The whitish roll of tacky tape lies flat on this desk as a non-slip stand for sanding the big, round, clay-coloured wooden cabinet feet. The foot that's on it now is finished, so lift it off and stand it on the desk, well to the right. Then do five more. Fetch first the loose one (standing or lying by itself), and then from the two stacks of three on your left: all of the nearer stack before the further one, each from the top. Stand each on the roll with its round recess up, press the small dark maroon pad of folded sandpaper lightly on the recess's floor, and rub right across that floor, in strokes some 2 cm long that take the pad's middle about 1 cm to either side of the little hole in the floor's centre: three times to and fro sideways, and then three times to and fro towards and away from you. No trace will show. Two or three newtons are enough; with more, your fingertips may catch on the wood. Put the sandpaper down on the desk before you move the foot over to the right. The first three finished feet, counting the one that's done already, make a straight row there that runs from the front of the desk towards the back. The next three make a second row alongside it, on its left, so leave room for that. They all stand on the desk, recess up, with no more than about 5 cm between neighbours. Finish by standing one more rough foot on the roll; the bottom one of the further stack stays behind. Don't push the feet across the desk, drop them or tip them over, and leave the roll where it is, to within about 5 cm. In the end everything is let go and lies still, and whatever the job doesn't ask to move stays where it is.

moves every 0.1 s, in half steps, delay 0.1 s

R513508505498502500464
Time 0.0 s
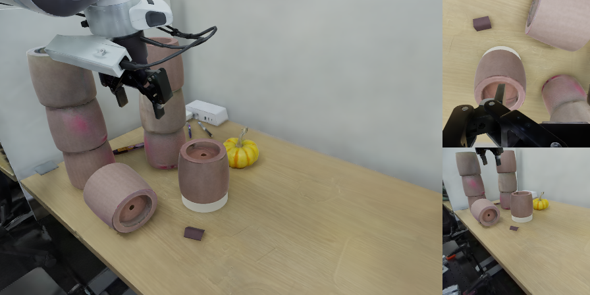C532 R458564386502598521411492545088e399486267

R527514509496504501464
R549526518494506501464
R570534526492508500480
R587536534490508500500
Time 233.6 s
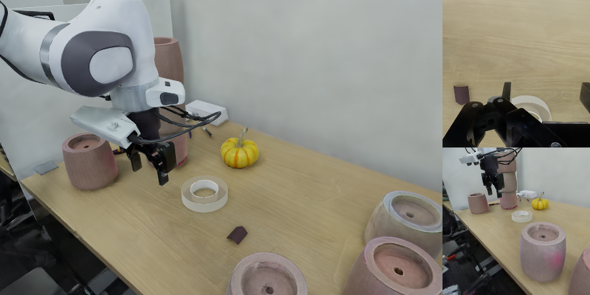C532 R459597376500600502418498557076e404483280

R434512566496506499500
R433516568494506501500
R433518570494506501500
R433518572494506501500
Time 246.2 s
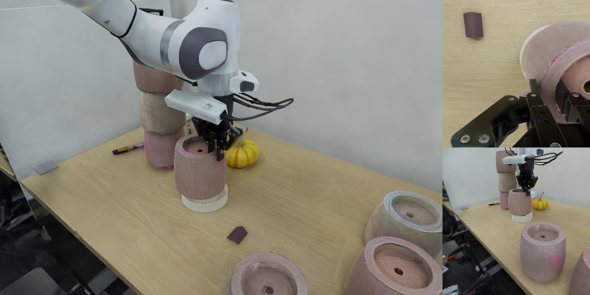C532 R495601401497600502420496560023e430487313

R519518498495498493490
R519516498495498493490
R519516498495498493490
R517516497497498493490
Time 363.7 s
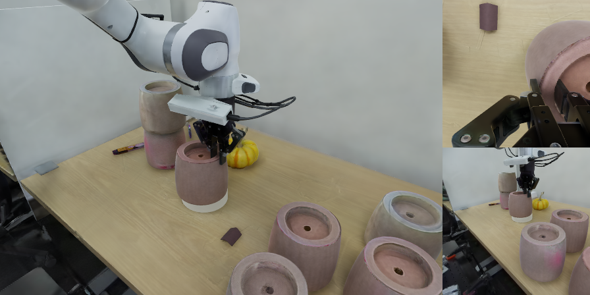C532 R497602400499600497415500553021e431488315

R511462515507504497490
R509462514507504497490
R510466512505504497490
R504474509
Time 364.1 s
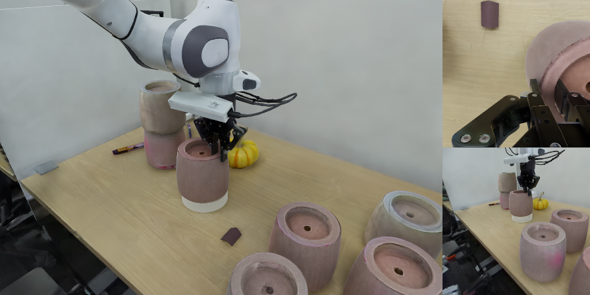C532 R498600400500600499416501554021e430487314

R501488506
hold
R498506502
R498508502
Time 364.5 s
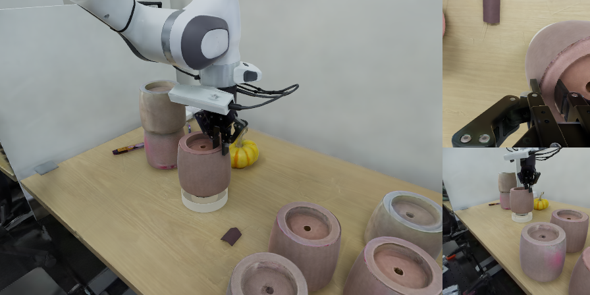C532 R498596401501600500416501554021e429487313

R499508504
R499508504
R518508504
R538508505
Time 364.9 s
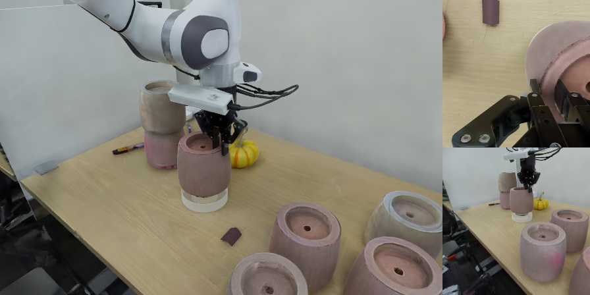C532 R498597401500600500416501555021e429487313

R566506505
R590504508
R604504509
R610504512500496502490
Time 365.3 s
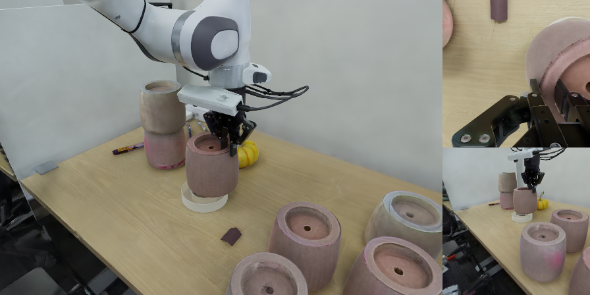C532 R505597400501600499418501557021e432488315

R609506514
R605506515
R603506514501496504490
R601506514503496505490
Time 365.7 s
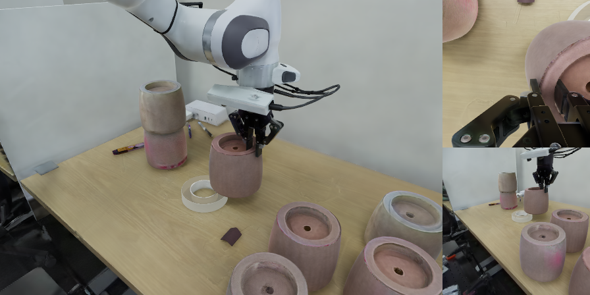C532 R519597399502600498418502558021e438492319

R600504510503496505490
R599504505505496505490
R598504499505494505490
R597506493505494505490
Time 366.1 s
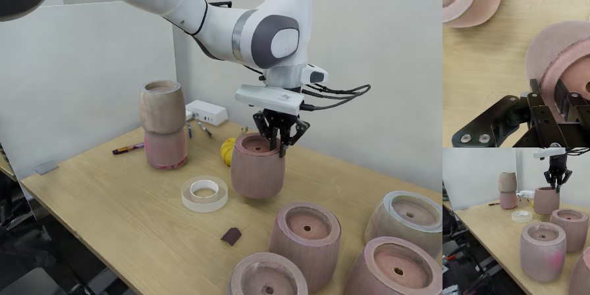C532 R533597398502600498419503559021e445496324

R595506486503494505490
R593506482503496505490
R590506477503496505490
R589506475505496505490
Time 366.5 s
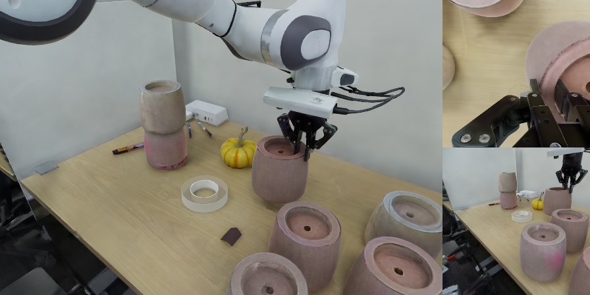C532 R548596394502600497420503560021e453502326

R587508471505494505490
R586508468505494505490
R584510466505494505490
R584512466505494503490
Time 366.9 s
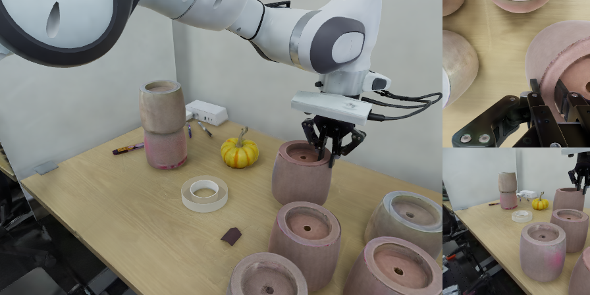C532 R561596386501600498421502561021e459506326

R582518469505494503490
R577524472505494503490
R554524486504494503490
R542536494504494503490
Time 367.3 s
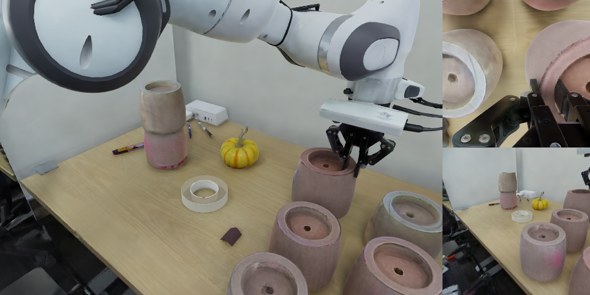C532 R571597380501600498421502561021e465511325

R532542502505494503490
R521538506505492505490
R516540509505492503490
R512538511505492503490
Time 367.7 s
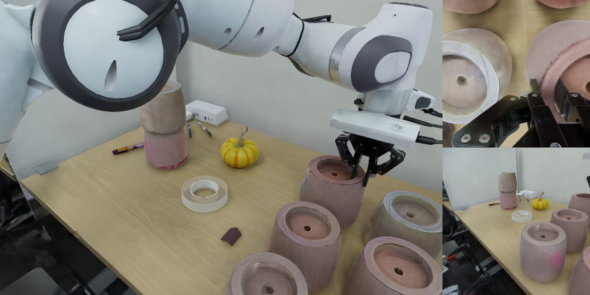C532 R576602377501600497421502562021e469516326

R508536512506492501490
R508528512506494501490
R509526514508494500490
R509526514508494500490
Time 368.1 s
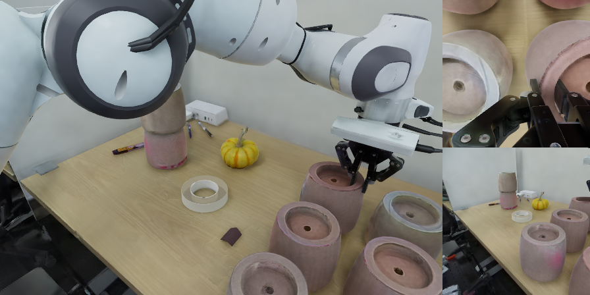C532 R576606377500600496421502562021e470517326

R510528512508494500490
R508526512506492499490
R506526509506492501490
R506526509506492501490
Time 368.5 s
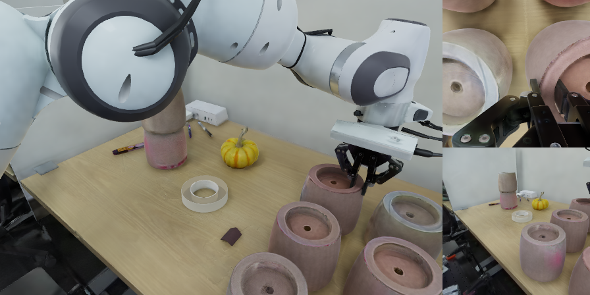C532 R576608377500600497421502562021e470518326

R506522511506494499490
R506518511508494500490
R506514511508494500490
R504512511508494500490
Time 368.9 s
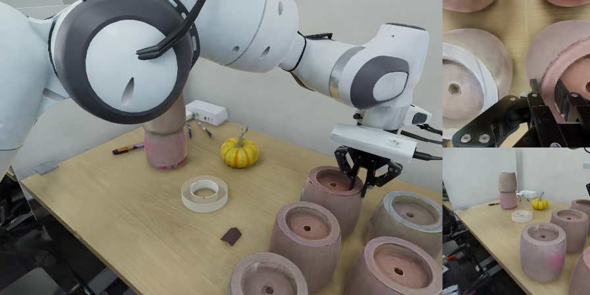C532 R577609377500600497421502561021e471519327

R504512509506494499490
R504512509506494499490
R503512507506494501490
R502510502
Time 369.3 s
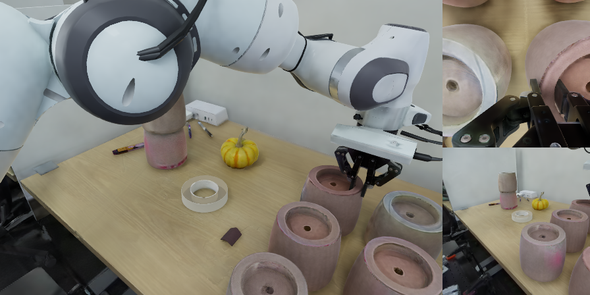C532 R577610378500600499420501560021e471519327

R500506500
hold
hold
hold
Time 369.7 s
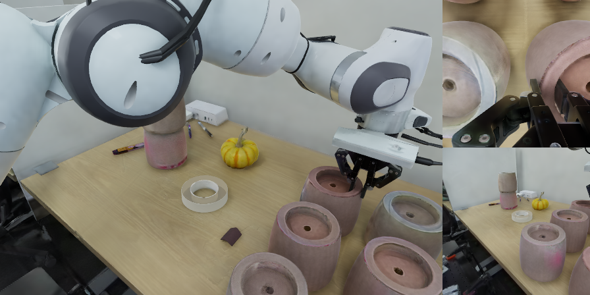C532 R577611378499600500419499559021e471520327

hold
R500500500500500500533
R500500500500500500533
R500500500500500500533
R498502498498500500525
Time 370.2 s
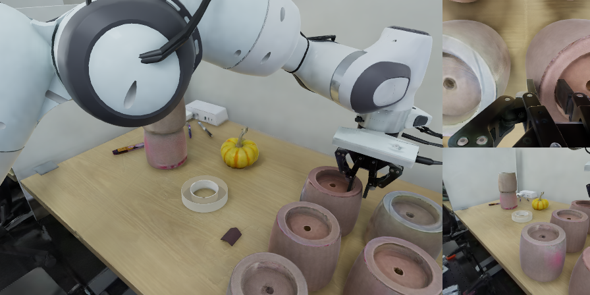C532 R577611379500600500419500559029e471520327

R495490497498500502512
R495476495
R488450500
R479430502
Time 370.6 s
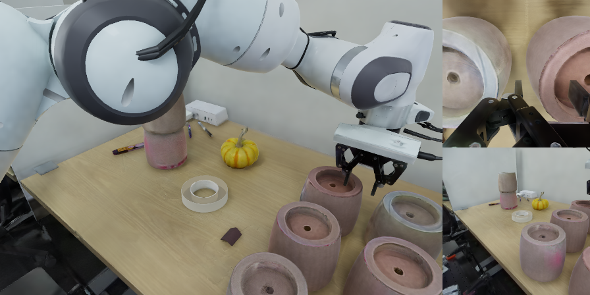C532 R578608379501600501419500559054e471518326

R459430512
R438438524
R422456535495502503500
R409472539493504503500
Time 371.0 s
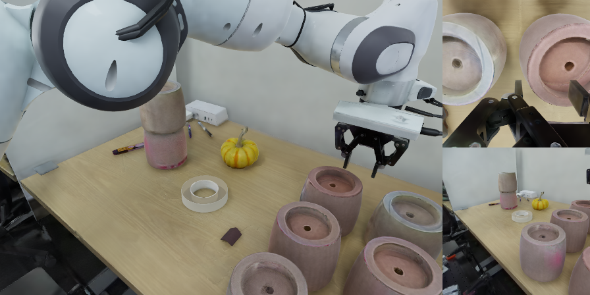C532 R575596382501600503418499558054e468515326

R401484537493506505522
R400488533491506502522
R402490530491506502522
R405488528492506500509
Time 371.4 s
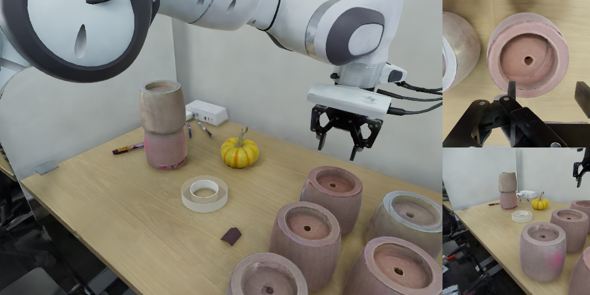C532 R565592390500600503418498557067e462510327

R409488529492506498500
R411488527491506496500
R413490528491506496500
R415490528491506496500
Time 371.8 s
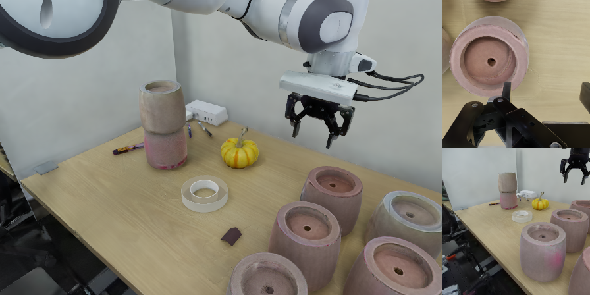C532 R552589397498600504418496557076e456504327

R417490526491506494500
R419490527491504494500
R419490527491504494500
R419488527491506494500
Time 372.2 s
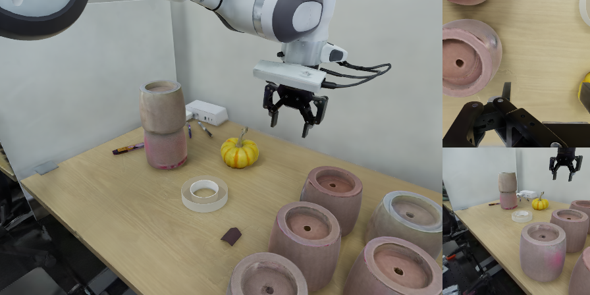C532 R540586405497600503418496557076e450500327

R419488527491506494500
R421488527491506492500
R421488527491506492500
R422488525491506492500
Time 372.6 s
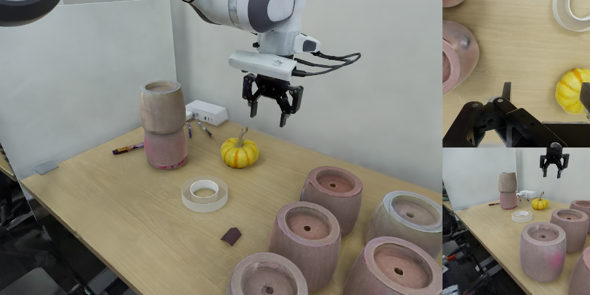C532 R527583412497600503418495557076e445498326

R424488526491506494500
R424488526491506494500
R425488526491506494500
R424488524491506494500
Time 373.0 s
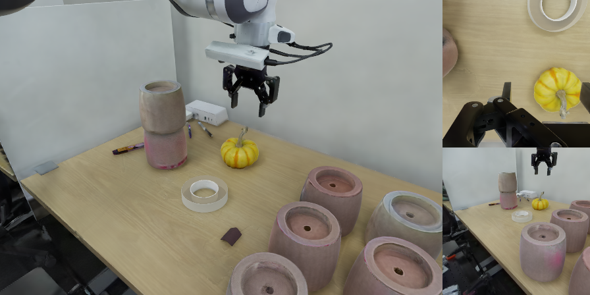C532 R514579421497600504418495557076e440496326

R422488523489506494500
R422488521489506494500
R424486522489506494500
R426486522489506494500
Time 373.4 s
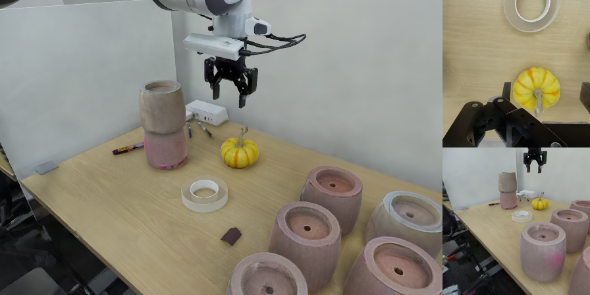C532 R502576428497600504418495557076e436495327

R428486522489506494500
R430484525489506494500
R431482529491506492500
R433482531491506492500
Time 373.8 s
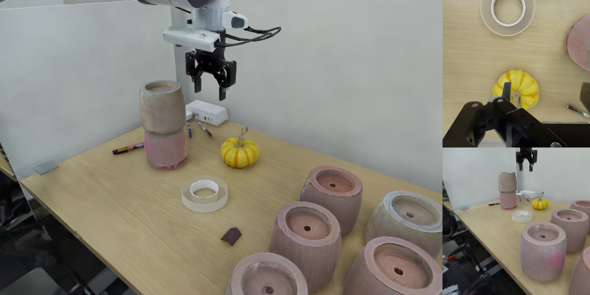C532 R489574434496600504418495557076e433494327

R432482533491506492500
R434482534489506492500
R436484534489508492500
R437488538489508492500
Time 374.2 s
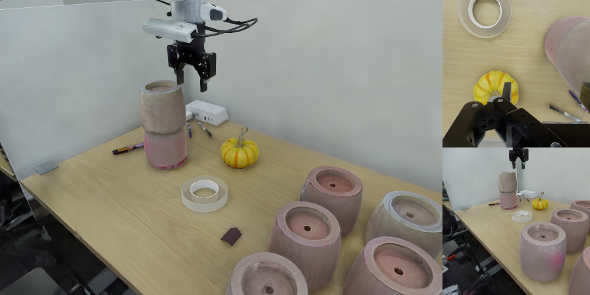C532 R477570441496600504418495556076e430494329

R443502540491508492500
R452514537491506492500
R467524534491506492500
R485536524491506492500
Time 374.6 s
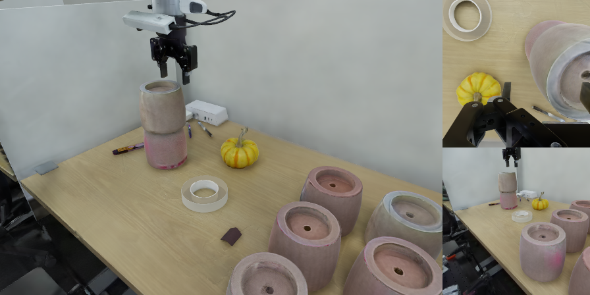C532 R465568446496600504418495557076e428494330

R500542518491508492500
R510544512492508490500
R512540513494508491500
R512538513494506491500
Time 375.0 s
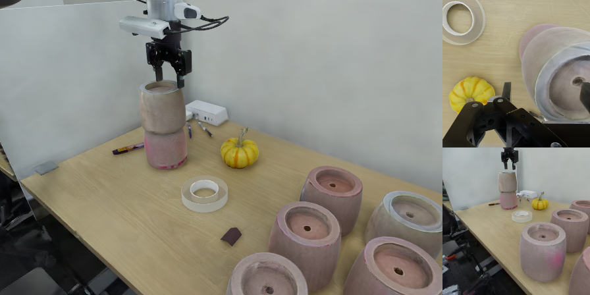C532 R462572447495600502418495557076e428495332

R512530511496506491500
R512530511496506489500
R513532509496506489500
R511534506496506489500
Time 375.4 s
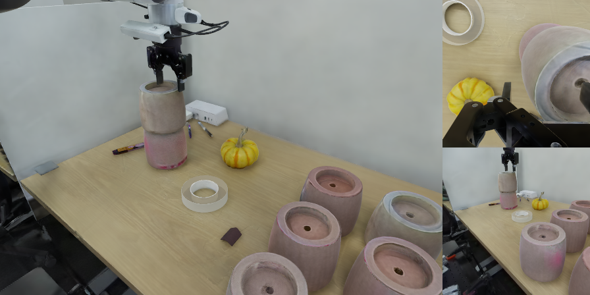C532 R462574448495600501418495557076e428496333

R511534504496506491500
R511530504496506491500
R511524504496506491500
R511520504496506491500
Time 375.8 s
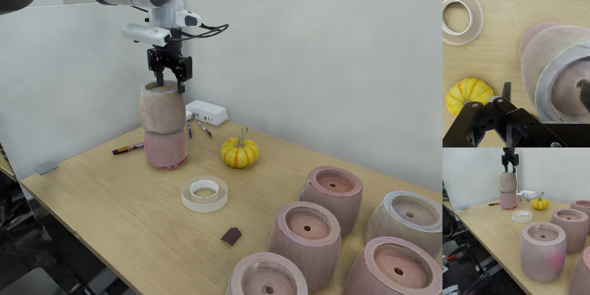C532 R462576449495600501418495557076e428496334

R512520502496506491500
R512520502496506491500
R509518504498506491500
R505514505497504493500
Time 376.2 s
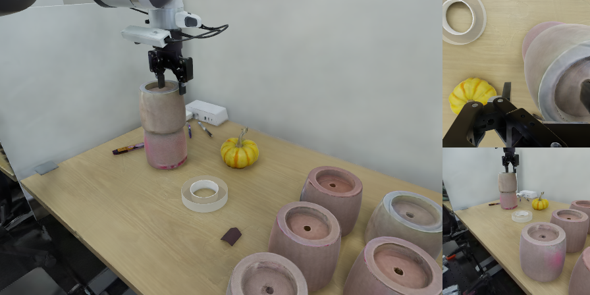C532 R463577449498600500419498558076e428497334

R502506502
hold
R502494500
R502494500
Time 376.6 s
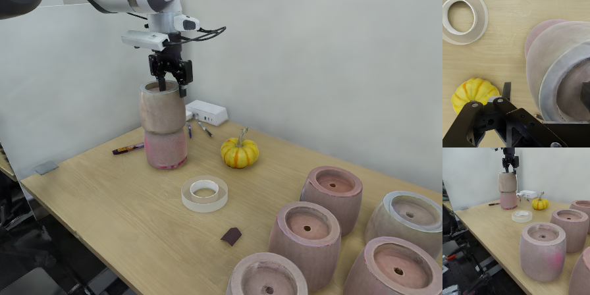C532 R463579449500600499419500559076e428497335

R502494500
R502494500
R502496498
R502496498
hold
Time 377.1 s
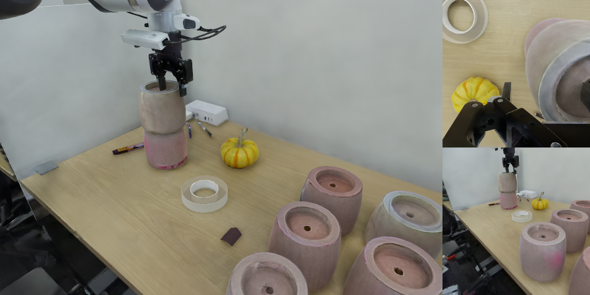C532 R464578449500600500419500559076e428497335

hold
R501500496
R501500496
R501500496
R501500496
R501500496
R501500496
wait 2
R498500500500494500488
R498500500500486500488
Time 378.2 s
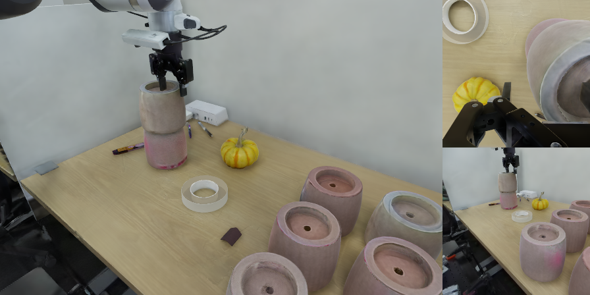C532 R464578449500600499419501559076e428497335

R498500500500486500460
R498500500500488500460
R496500501500492502460
R496500501500494502460
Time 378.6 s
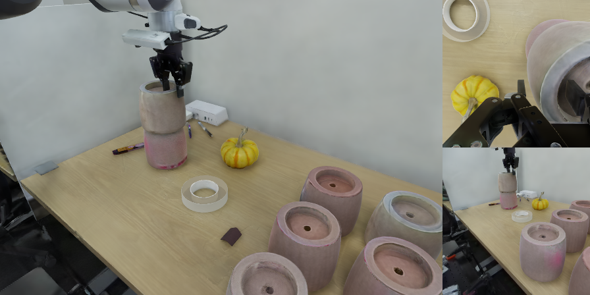C532 R464578449500600499418501557049e428497335

R496500501502496502467
R498500500502498500475
R500502500502498500478
R500502500502498500478
